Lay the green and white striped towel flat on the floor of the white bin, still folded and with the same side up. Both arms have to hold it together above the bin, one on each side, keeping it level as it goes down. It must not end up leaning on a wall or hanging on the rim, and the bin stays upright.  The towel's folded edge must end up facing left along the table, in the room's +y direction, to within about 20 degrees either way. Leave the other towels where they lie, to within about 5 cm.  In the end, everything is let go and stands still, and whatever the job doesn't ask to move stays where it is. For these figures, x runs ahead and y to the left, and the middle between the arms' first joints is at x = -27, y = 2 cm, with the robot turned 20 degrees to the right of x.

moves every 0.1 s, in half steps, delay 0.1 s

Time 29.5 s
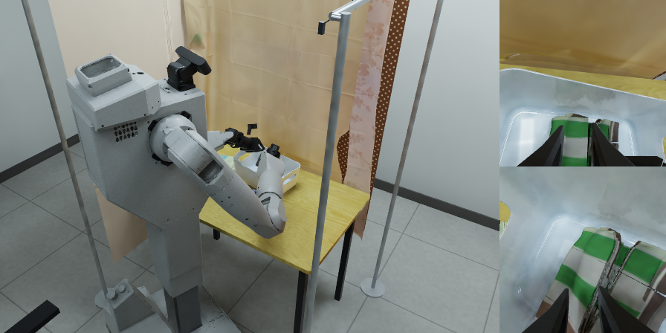C535 R519810691486573567591536479026e513769546 L514790706569558543570462439025e375781653

R520514507
R501516508e521484505
R493522507e521482505
R500514503
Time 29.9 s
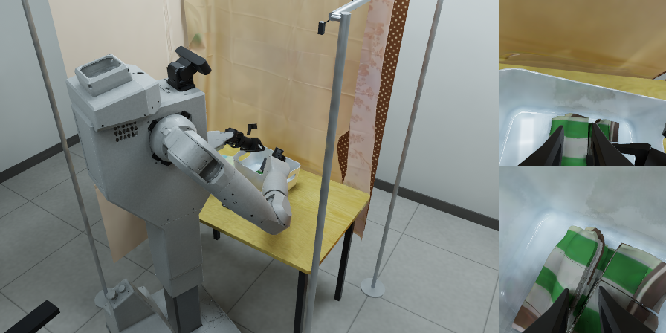C535 R519815692485572567591536481026e517766547 L514790706569558543570462439025e375781653

R512504504
R509506504
R505510504e515488503
R505510504e518486503
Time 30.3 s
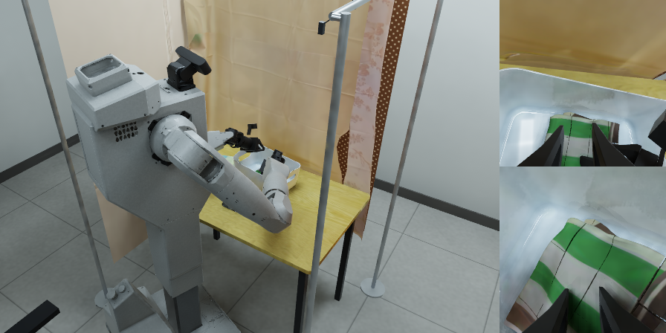C535 R521817692486572568591536480026e518764548 L514790706569558543570462439025e375781653

R504510501
R508506499
R505508496
R502506497
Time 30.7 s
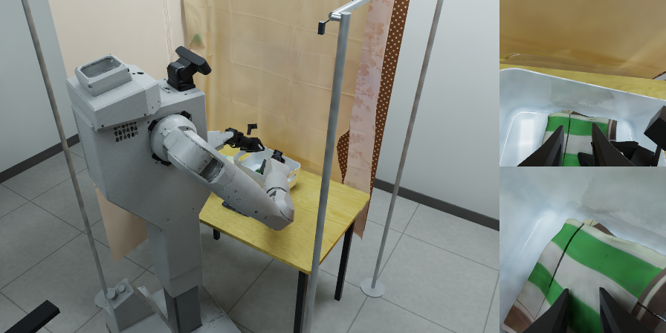C535 R521817693486571569591536481026e520763549 L514790706569558543570462439025e375781653

R504506495
R504506495
R504506495
R502504497
R502504497
R502504497
R502504497
R502504497
R502504497
R502502497
R501502498
hold
R504462495500502497500
R506422492
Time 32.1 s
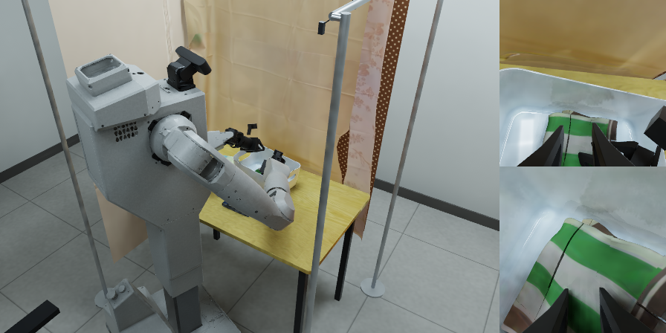C535 R522817692488573567591535479026e520763548 L514790706569558543570462439025e375781653

R507414493500512490500
R509420501502522484500
R496430502503524482500e495506496
R476442500502522487500e496504499
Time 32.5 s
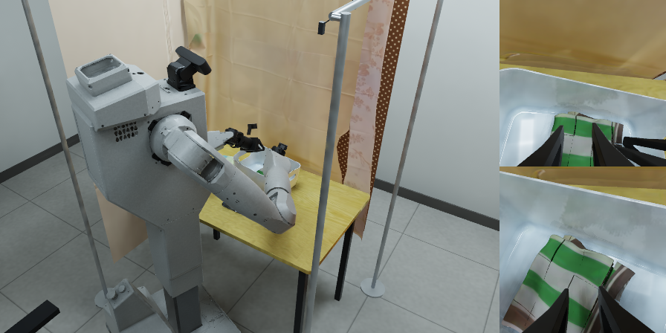C535 R529805688507576564591522464026e520763544 L514790706569558543570462439025e375781653

R489444495502522484500
R509436494503524482500
R511440491503524482500
R507446490503524482500
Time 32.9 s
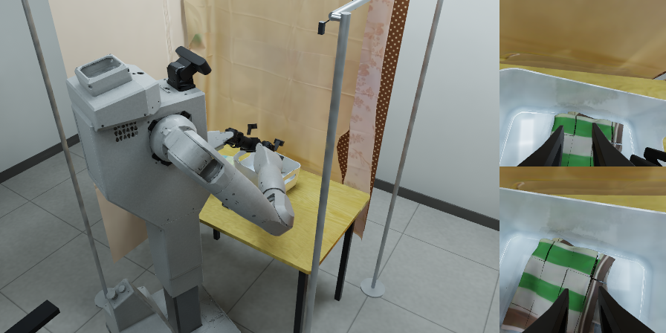C535 R532797683530576558585507447026e518766544 L514790706569558543570462439025e375781653

R504452488502524484500
R505454486502524484500
R497466498504514491500
R488482499504508498500e387564519
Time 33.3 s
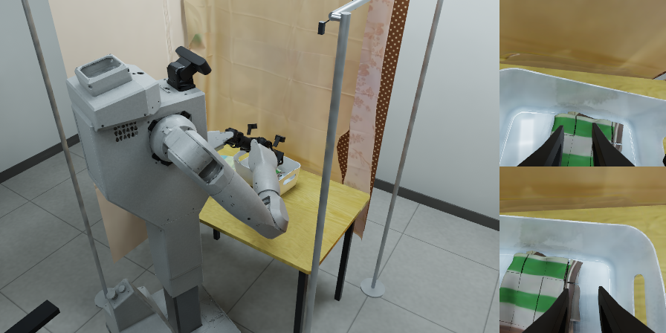C535 R537789680547571552577497436026e510770545 L514790706569558543570462439025e375781653

R477498498e423540511
R472502504504500505500
R485488511505498504500
R502474511507500500500
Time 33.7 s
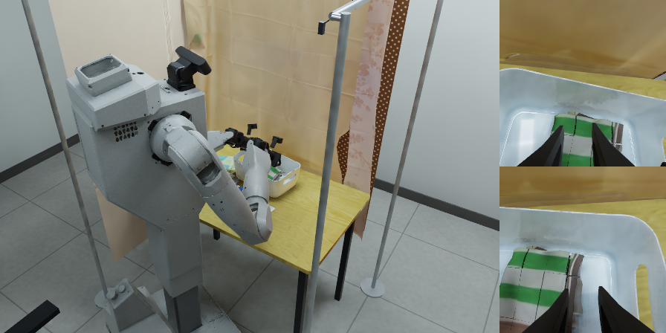C535 R533793679546573550576496435026e499777546 L514790706569558543570462439025e375781653

R502474511507500500500
R497478510507500500500
R497484510
R498490506
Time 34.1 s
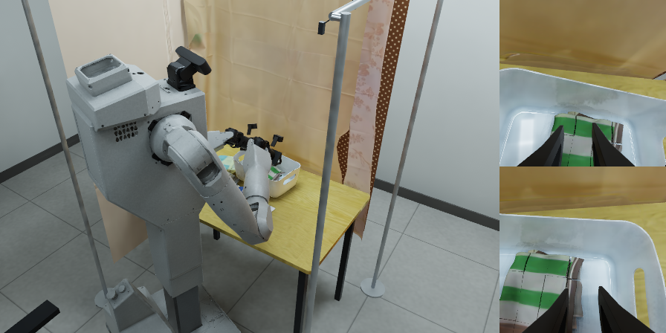C535 R533791680546572552576498435026e499777546 L514790706569558543570462439025e375781653

R500494503
hold
hold
hold
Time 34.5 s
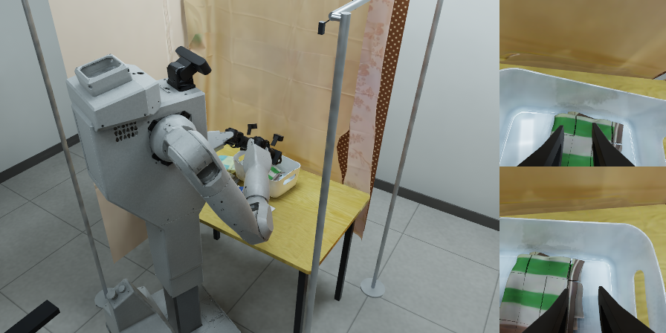C535 R533790680546572552576498435026e499776547 L514790706569558543570462439025e375781653

hold
hold
hold
hold
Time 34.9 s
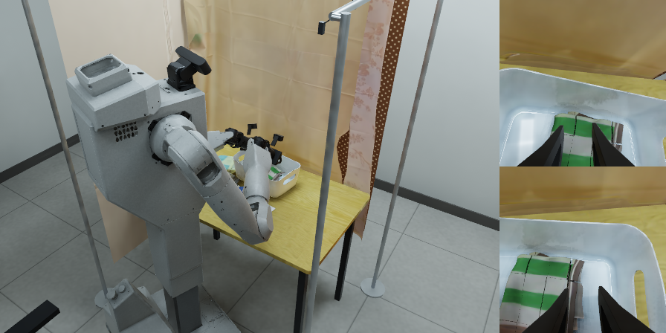C535 R533790680546571552576498435026e499776547 L514790706569558543570462439025e375781653

hold
hold
hold
hold
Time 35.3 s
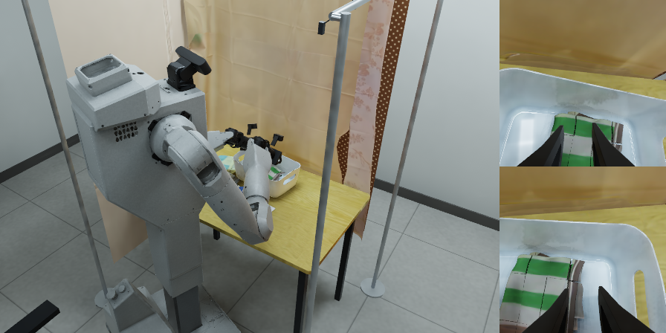C535 R533790680546571552576498435026e499777547 L514790706569558543570462439025e375781653

hold
hold
hold
hold
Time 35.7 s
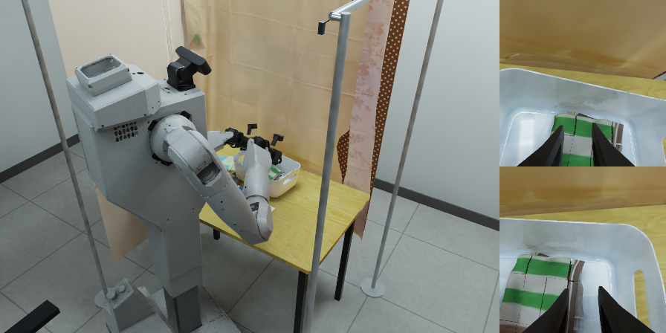C535 R533790680546571552576498435026e499777547 L514790706569558543570462439025e375781653

done
